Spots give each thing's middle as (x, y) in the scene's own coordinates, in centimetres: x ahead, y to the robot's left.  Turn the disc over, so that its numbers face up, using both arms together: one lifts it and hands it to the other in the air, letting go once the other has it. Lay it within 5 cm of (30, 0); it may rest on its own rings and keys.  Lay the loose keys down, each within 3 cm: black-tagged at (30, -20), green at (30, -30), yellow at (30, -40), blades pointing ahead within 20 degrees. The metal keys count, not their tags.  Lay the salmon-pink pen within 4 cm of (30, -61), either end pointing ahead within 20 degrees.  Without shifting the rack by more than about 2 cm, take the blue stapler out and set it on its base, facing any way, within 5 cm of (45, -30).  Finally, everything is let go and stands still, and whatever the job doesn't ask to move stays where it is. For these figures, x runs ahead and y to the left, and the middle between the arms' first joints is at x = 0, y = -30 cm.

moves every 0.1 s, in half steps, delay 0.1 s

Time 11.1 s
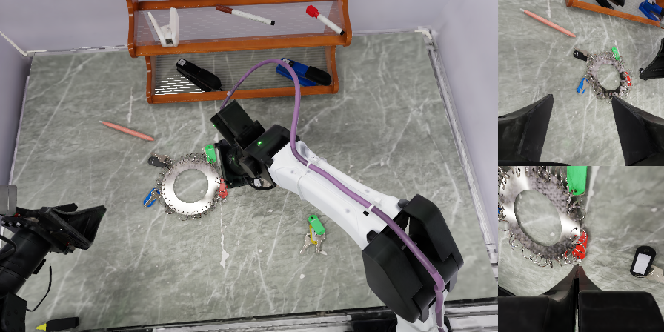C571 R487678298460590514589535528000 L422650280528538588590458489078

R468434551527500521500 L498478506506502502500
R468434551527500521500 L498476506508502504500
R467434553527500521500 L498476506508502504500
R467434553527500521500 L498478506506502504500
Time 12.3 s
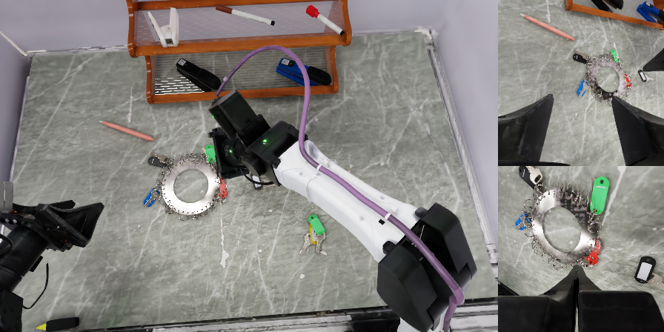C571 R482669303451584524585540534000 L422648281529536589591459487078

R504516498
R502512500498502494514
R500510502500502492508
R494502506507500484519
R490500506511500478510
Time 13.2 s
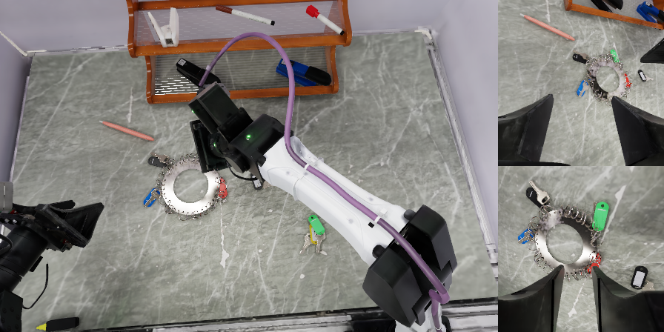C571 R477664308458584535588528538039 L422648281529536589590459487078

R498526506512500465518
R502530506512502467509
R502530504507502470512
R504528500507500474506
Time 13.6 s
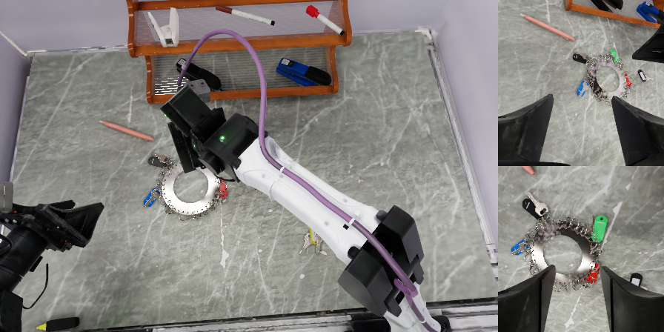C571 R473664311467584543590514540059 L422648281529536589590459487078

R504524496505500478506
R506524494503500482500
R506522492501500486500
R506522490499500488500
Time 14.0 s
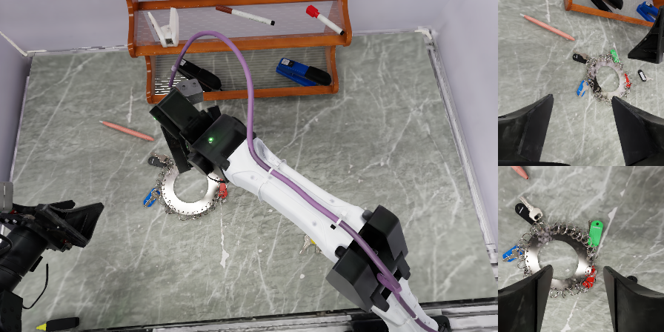C571 R473664313473584546591507541065 L422648281529536589590459487078

R509522488497500488500
R507522486496500490500
R505522486496500490500
R505522486496500492500
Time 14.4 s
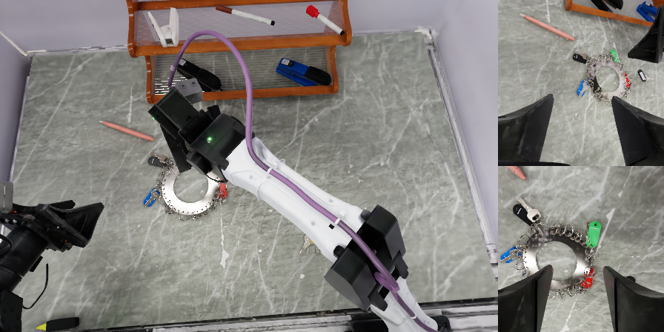C571 R473664313474584547591506541065 L422648281529536589590459487078

R505520486496500492500
R504516490496500494500
R504508496
R504502500
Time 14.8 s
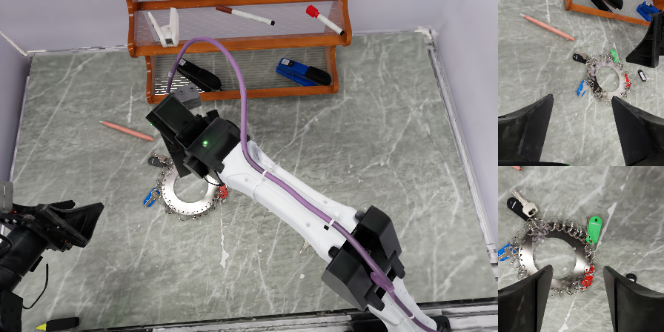C571 R473667311477586545591503541065 L422648281529536589590459487078

hold
R498494504
R498492504
R498494504
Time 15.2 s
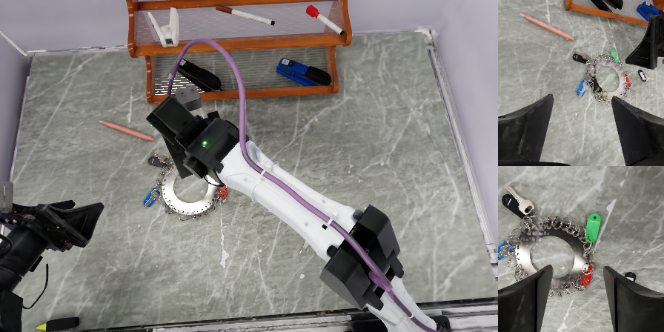C571 R474668311478587545591502541065 L422648281529536589590459487078

R500496502
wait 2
R502504500
R504510496498502500500
R509524488492502496500
R513538483488502493500
R517552477484502489500
R521566471481502487500
R521566469481502487500
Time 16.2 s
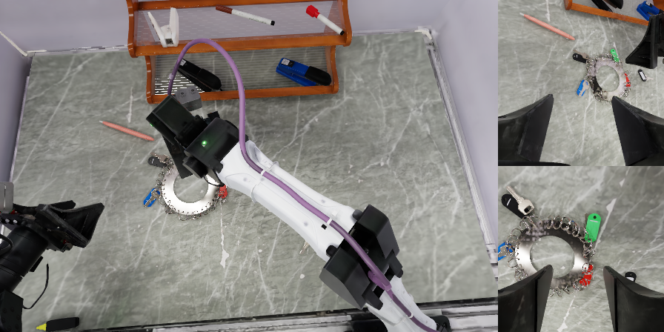C571 R474669310479587544591502541065 L422648281529536589590459487078

R521560471482502489500
R517544475484502493500
R513534479486502495500
R509530480488500497500
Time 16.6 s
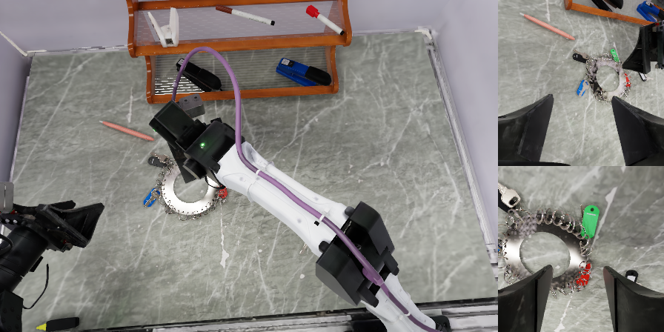C571 R476673309482590541592500540065 L422648281529536589590459487078

R509528480488500495500
R509528480490500496500
R509528480490500496500
R507526482490500498500
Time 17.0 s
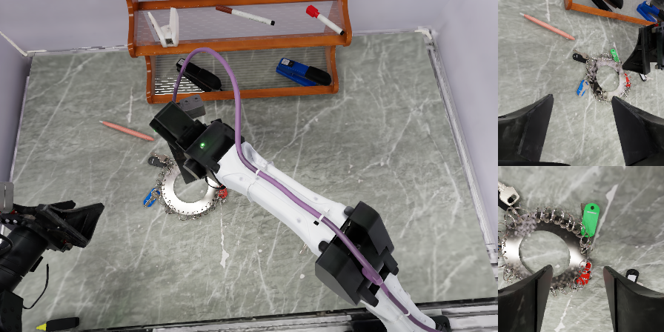C571 R476674308483590539592500540065 L422648281529536589590459487078

R505518488494500498500
R502508494
hold
hold
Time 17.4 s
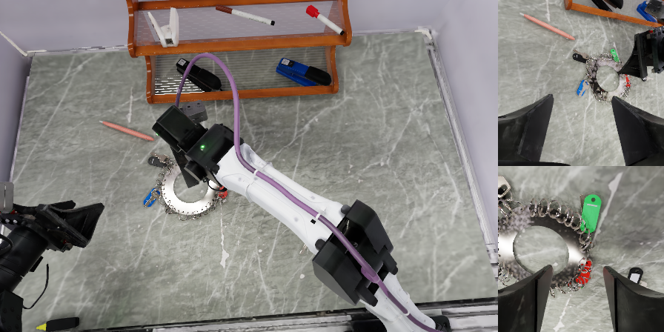C571 R477677306484592536592500540065 L422648281529536589590459487078

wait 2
R500504502
R500508502500502500500
R500520500
R498530502502504502500
R498538502
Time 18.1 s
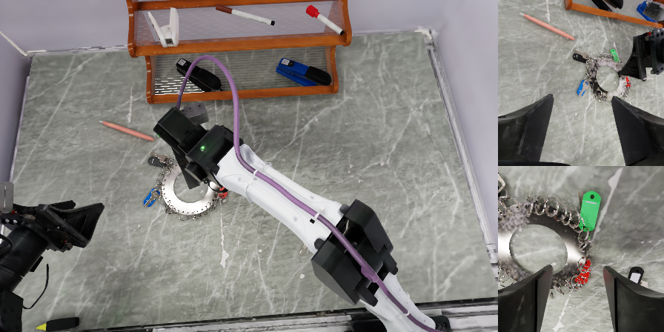C571 R478679305485592535592499539065 L422648281529536589590459487078

R492530508504504504500
R485518511506504506500
R483512515508504506500
R487516511506504504500
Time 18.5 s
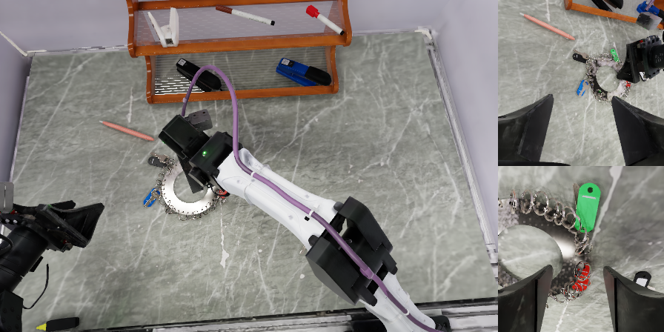C571 R479684305487593534593499538065 L422648281529536589590459487078

R492520510506502502500
R492520510
R492516508
R490512510506500502500
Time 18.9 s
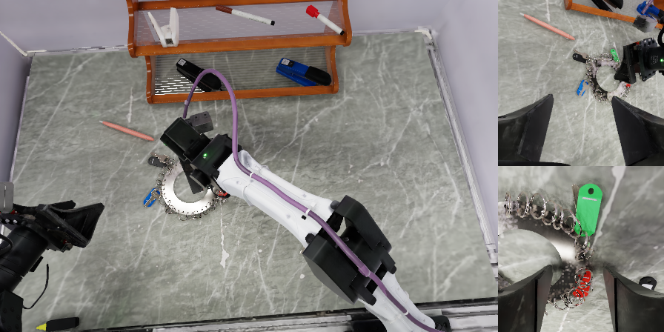C571 R479687305486593535593500537065 L422648281529536589590459487078

R492510510
R492510508
R494510508
R494510508
R494510508
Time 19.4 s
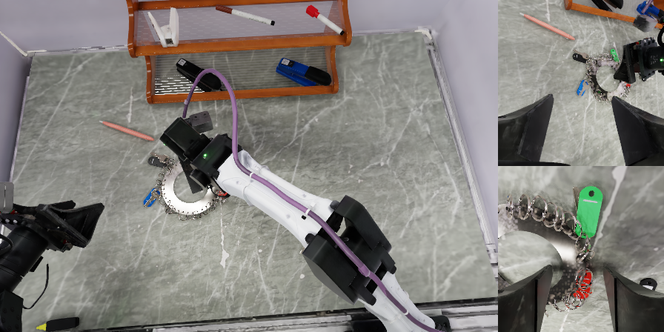C571 R478687305486593535593500537065 L422648281529536589590459487078

R494510506
R496510504
R500512500
R500512498500500498460
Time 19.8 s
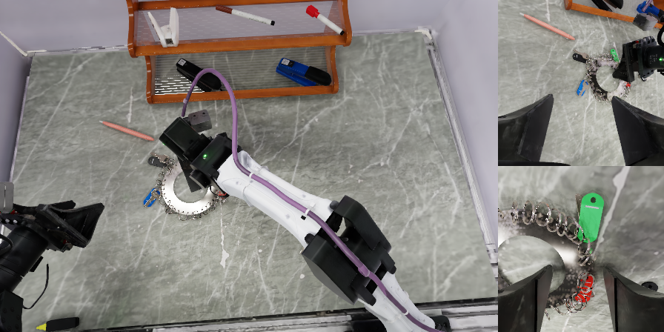C571 R477687306485592537593501537065 L422648281529536589590459487078

R502512498498500498460
R500510494496500500460
R502510490494500500472
R502510490494500500473
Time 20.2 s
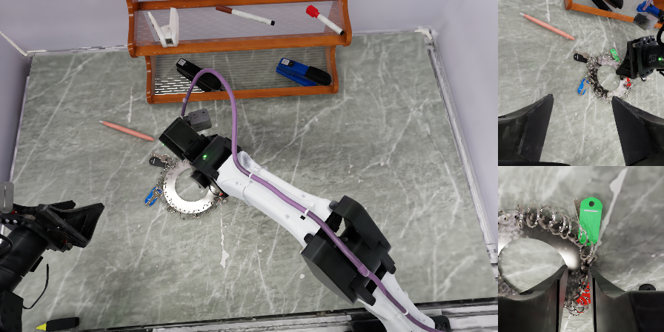C571 R477687307485591539593499536028 L422648281529536589590459487078

R502510490494500500473
R502510490494500500473
R502510492
R502510492
R502510492
R502510492
R502510492
R502510492
R502510492
R502510492
R502510492
R502510492
R502510492
R502510492
R502510492
R502506492 L500500500500500500505
R502504494 L500500500500500500505
R500492496498500500490
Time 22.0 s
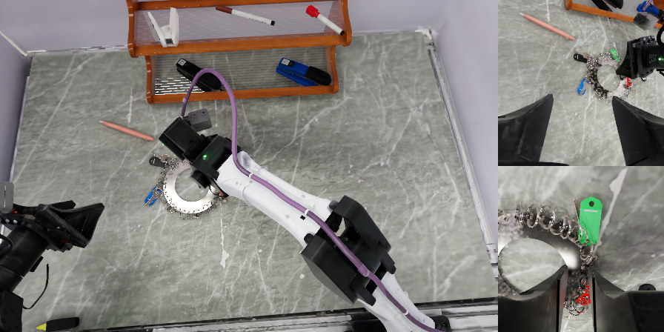C571 R477687307485591539593499536027 L422648281529536589590459487080

R500482498
R500462500
R500440502500500502490
R502414500500502504490 L502498502500502498500
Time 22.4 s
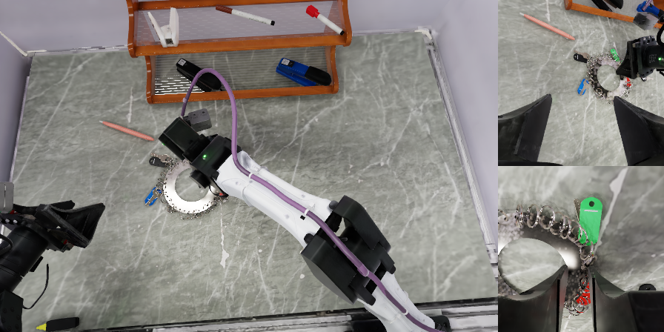C571 R477687307486591539593499536027 L422648281529536589590459487082

R504388502500502506490 L504494502498504496500
R504362504501504516490 L508486504499508488500
R500338510503508526490 L512478505497514482500
R504330506500512536490 L518464509495520474500
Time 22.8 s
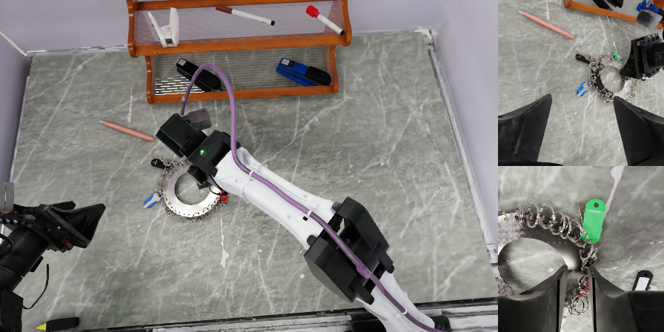C571 R478684304487594533593500536027 L422649281530537588590457487082

R510306510500516546490 L524446511498526468500
R509298514501520556490 L529436513498530464500
R512308511501520562490 L532438509498532460500
R512344501497520564490 L536440506496532458495
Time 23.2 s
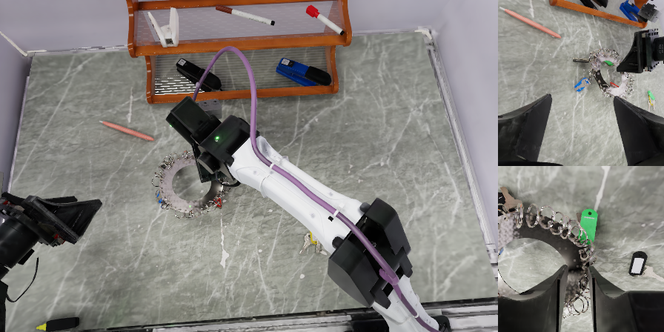C571 R481672303478594528595514528027 L423644283542535584582446481082

R504374498497520566490 L536440504496532456495
R496388500497522570490 L538438502496534456495
R488388505499522574490 L538436504496534456500
R483378511502522578490 L548440504494532456500
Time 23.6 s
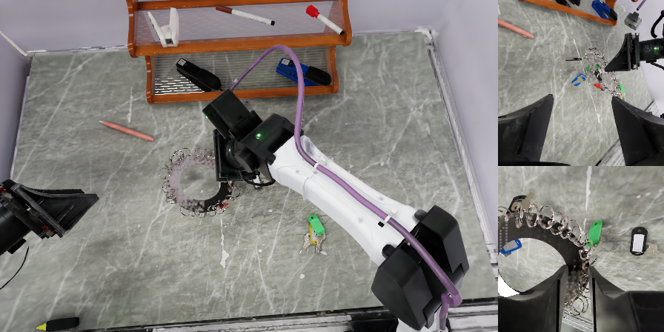C571 R487668299464591520593534513027 L427639285558528577568431474077

R481370517506522580490 L558444503494532458500
R479368517506522580490 L574448503496532458500
R477368517506522580490 L586450508498532462500
R473370517508520580490 L592456510500530462500
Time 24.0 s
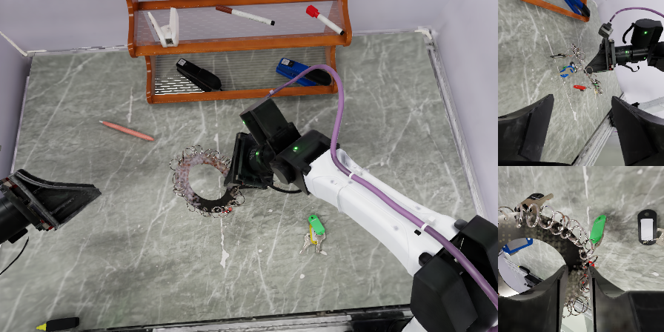C571 R490667296446582518583556495027 L434633286570519569551419470077

R473374517508520580490 L594466508496528462500
R473374517508520580490 L592468510496528462500
R471372519508522580490 L590462512498526464500
R473370519510522581490 L589458514500524466500
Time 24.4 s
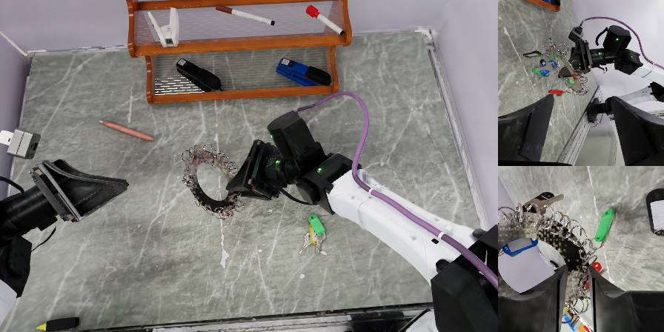C571 R491668293430569520565572477027 L447631287581508558532411469077

R473366521512522581490 L590456512502522468500
R477364521514522581490 L587456514502520468500
R479360523516522581490 L583460516502516468500
R481358525518520577490 L573464517499514470500
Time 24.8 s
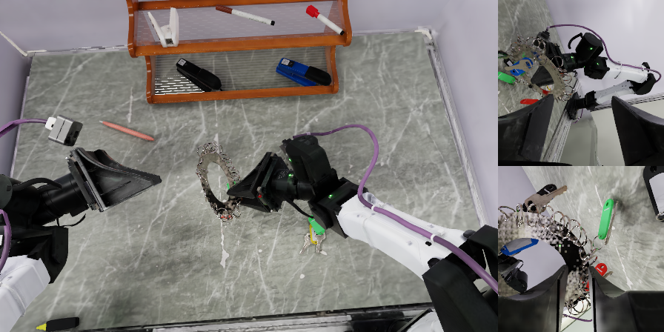C571 R491669290419553525542582461027 L461628288589497546513406468077

R481360527521518573490 L565464515501510472500
R483368529523512561490 L547462514503506476500
R485384527524508549490 L535462516507502480500
R487394523524504537490 L519464515509498486500
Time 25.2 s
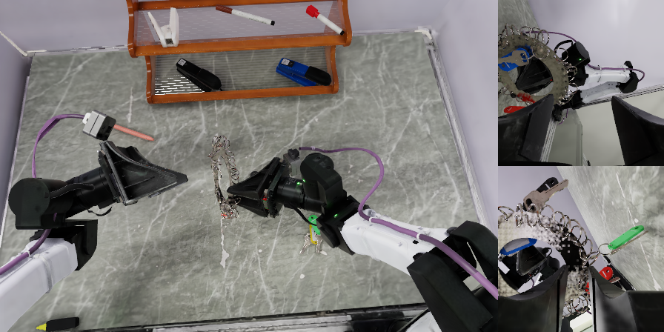C571 R490664290412536532518587454027 L471628289592489539501404472077

R489398524527502529490 L511466517508496490500
R489408520527500523490 L507470514508496494500
R491416518525500519490 L507476514508496494500
R491420516525500517490 L507478514508498496500
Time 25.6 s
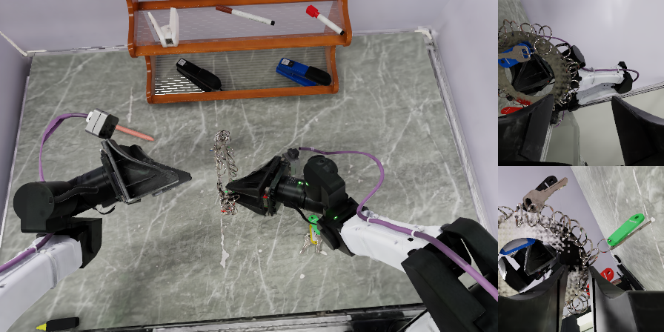C571 R490661291411529534511588454027 L472626289591486539498404472077

R493426516523500517490 L507478514506498496500
R493432514521500515490 L507484512504498496500
R495440512518500511490 L504492508
R497456512514500509490 L502500504
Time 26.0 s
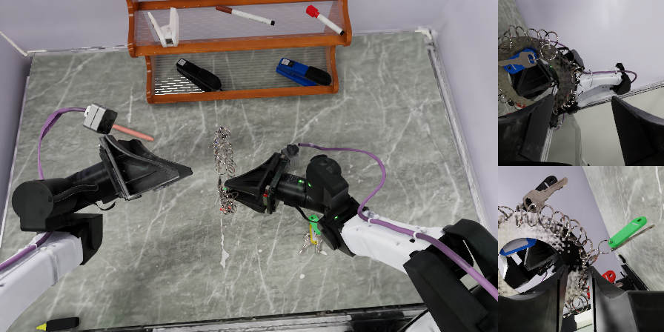C571 R489656291409523536507591460027 L473623290591484539496405468077

R498474510508500504490
R500494508
R500510504
R500514500
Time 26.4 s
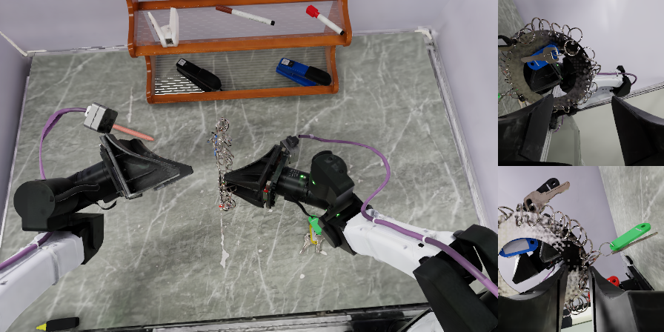C571 R489650293408517537503594465027 L473623291590483539496405469077

R500514500
R500512500
R500512500
R500512500
R500512500
R500508502
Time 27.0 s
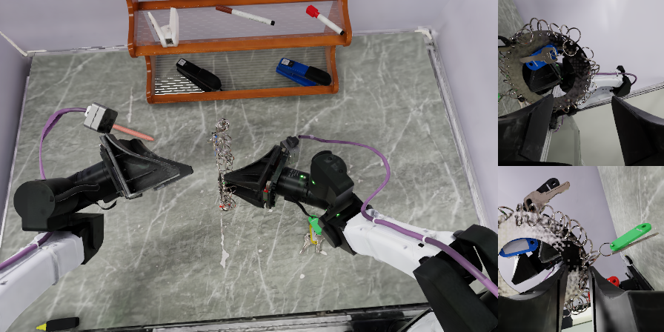C571 R489650293409518536504593465027 L473623291590483540496405469077

R500508502
R500506502
R500506502
R500506500
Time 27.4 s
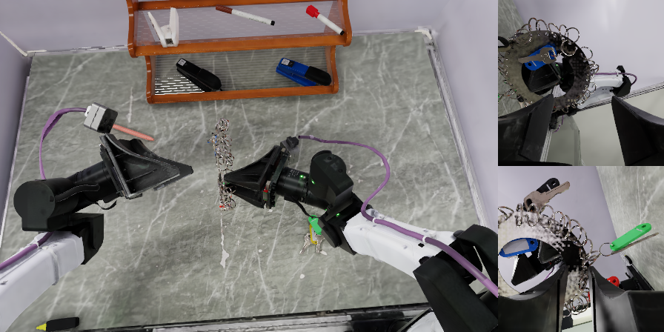C571 R489651293409518536504593464027 L473623291590483540496405469077

R500506500
hold
hold
hold
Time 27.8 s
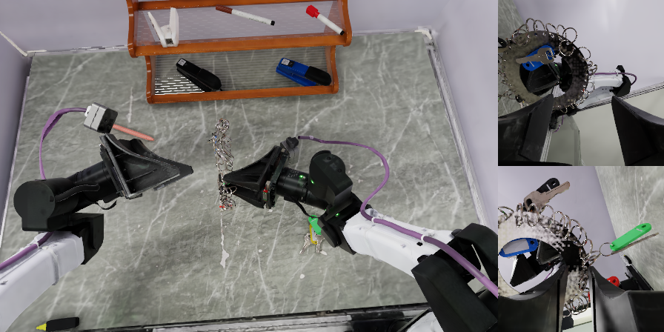C571 R489651293409519536505593464027 L473623291590483539496405469077

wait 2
L504502500
L510500500
L522500503500502502500
L532498505500504502500
L543496512502502504500
L545496514502500504500
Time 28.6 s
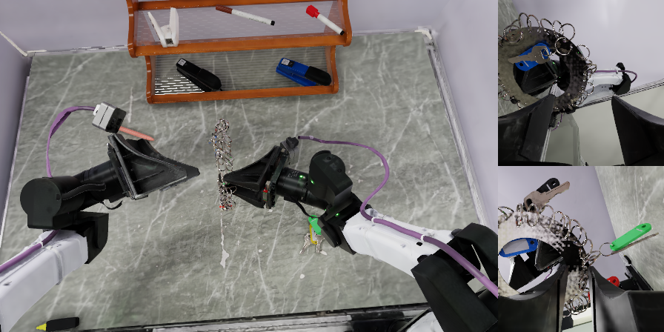C571 R489651293409519536505593464027 L477623290592483536495405469077

L535502516
L527504517
L521506517498494502500
L523504517
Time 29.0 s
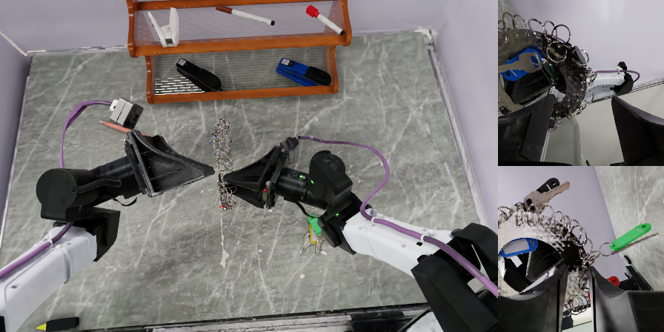C571 R489652293409519536505593464027 L483622290593484534495405469077

L521504515
L517504515
L515502515
L515502513
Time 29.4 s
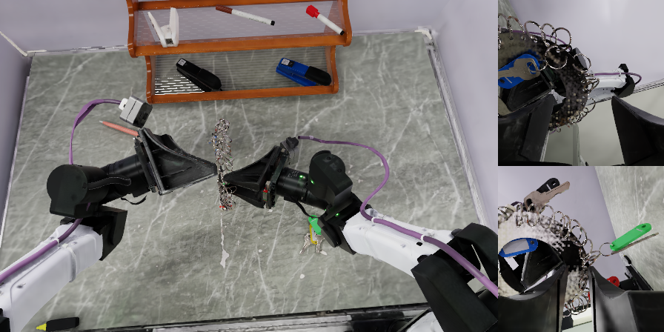C571 R489652293409519536505593464027 L486622291593485534496405469077

L513502513
L512504511
L505504512
L503504512
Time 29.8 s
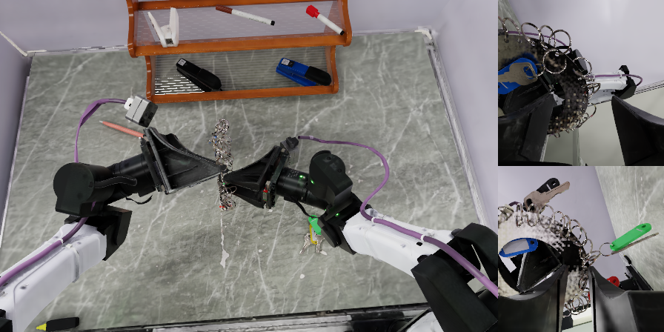C571 R489651293409518536505593464027 L489622291593485534496405469077

L502502510
L500502510
L500502508
L500502508
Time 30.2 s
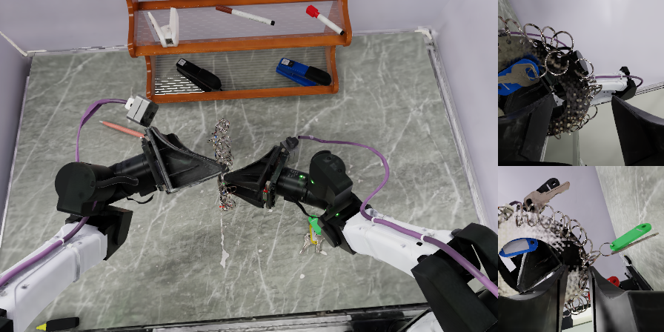C571 R489651293409518536504593464027 L489622291593485534496405470077

L500502506
L500502506
L500502504500500502460
L500500502500500502460
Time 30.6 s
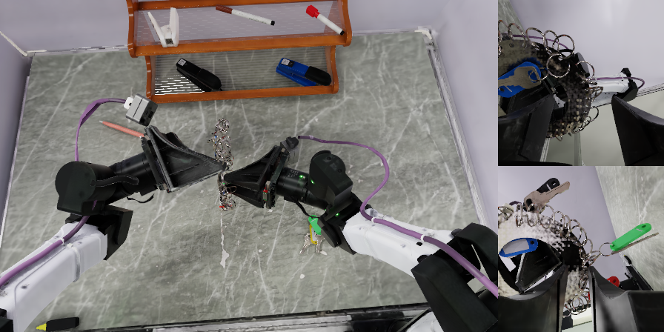C571 R489651293409518536504593464027 L489622292592485536497405469071

L500500500500502500460
L500500498500502500462
L500498496500502500467
L498496496502502500472
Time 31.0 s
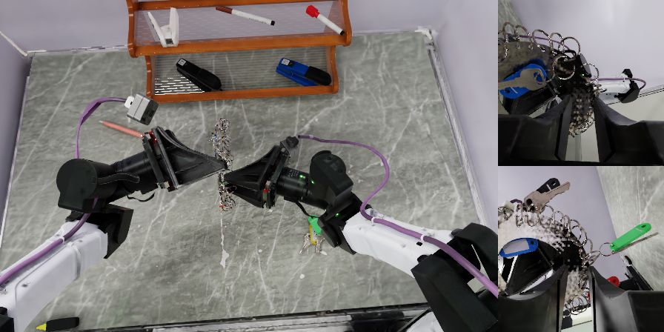C571 R488651293409518536504593465027 L489623293592486536498405469029

L498496496502502500472
L500496496500502500472
L500496496
L500496496
L498496496
L498496498
L500496498
L500496498
L500496498
L500496498
hold
L498496498
L498496498
L500496498
L500496496
R502502500500500498540 L500498496
R502502500500500498540 L500496496
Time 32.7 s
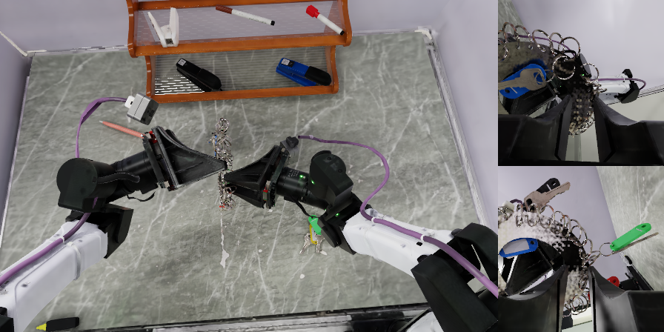C571 R488651293409518536504593464028 L489623293592486536498405470029

R500502500500500498540 L500496496
R500500500500500500509 L498494500
R500500500500500500505 L498492504504496498490
L498494504504496498490
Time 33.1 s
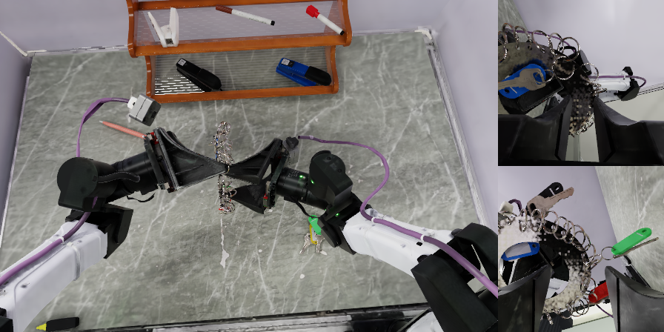C571 R489651293409518536505593464070 L489623292593487534498404471029

L500494504504496498490
L498494504504496498490
L498496504504496498490
R506498500 L498496504
R512498501 L500498504
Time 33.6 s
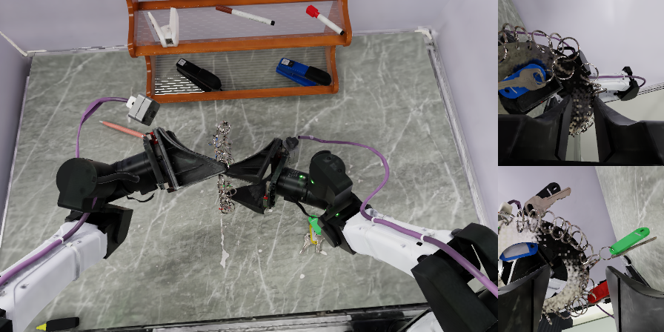C571 R489651293409518536505593464071 L489623292593487534497405470029

R526494503 L498500502
R540490504 L494502502500498504490
R554484503 L488506499498500510490
R560476497506496502500 L486510499497500516490
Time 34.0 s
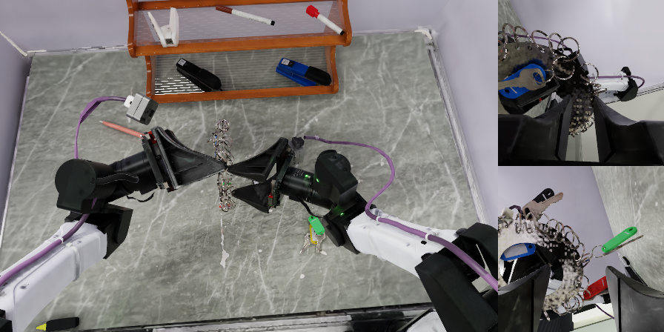C571 R492652294410520538505593463071 L489622292593486535497405468029

R558478491512492495494 L478516501497500524490
R553484482519488487494 L472524503497500530490
R543492472529484471484 L466534500496502538490
R538502464538480460488 L464542496494504544490
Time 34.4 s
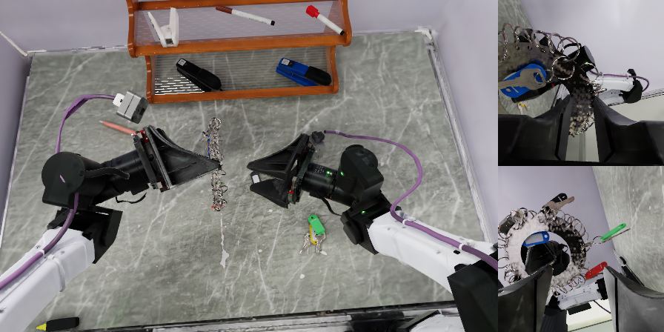C571 R501649295410520539507595469064 L486621292592493538506406468029

R534514460544478450479 L461558488491506554490
R532520461549478444487 L457574482489508560490
R532522465551476440480 L453588474487508567490
R531518473555476439488 L449598470487508571490
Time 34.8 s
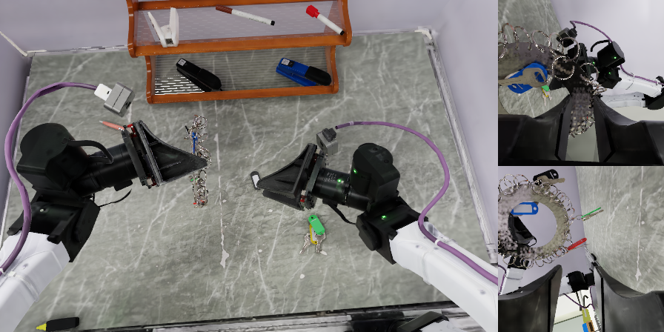C571 R506649289412531537530595491041 L480624294590513541528410467029

R531514475557472439486 L446602465484506575490
R531518475555470439493 L442602461486506575490
R529522471551462440495 L438598459486506575490
R527522471549456440500 L438596459486506575490
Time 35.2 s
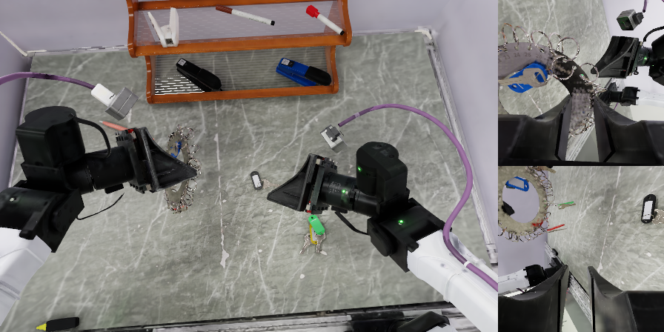C571 R511651285418545537554582520025 L473634293580543542557424469029

R529520473547452442500 L440590461486506575490
R529518473547450442500 L442584463489506574490
R531516471547448442500 L446582463487508573490
R531514471547448444500 L444582465487506573490
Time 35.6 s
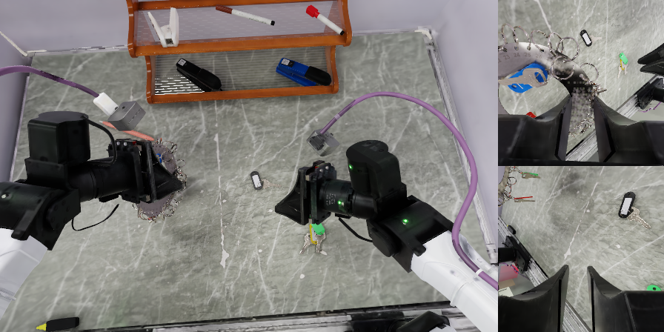C571 R515655281425559531566558548025 L464644290559569542581448472029

R531512473547444446500 L439580469487506573490
R531512475544442448500 L437582473487504571490
R531512477540438452500 L433586475485504563490
R529512479538436454500 L431590473485502557490
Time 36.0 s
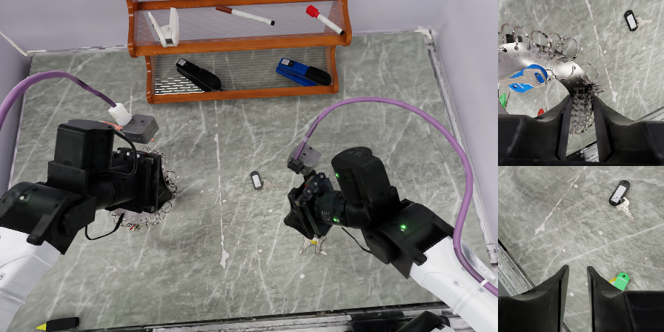C571 R519659276435572525560529574025 L457652287534584543593476473029

R529512479534432456500 L429598467484504543490
R527514479532430457500 L430606463483506531490
R527516479530428457500 L431604469485508519490
R527520479528428457500 L431596477487506511490
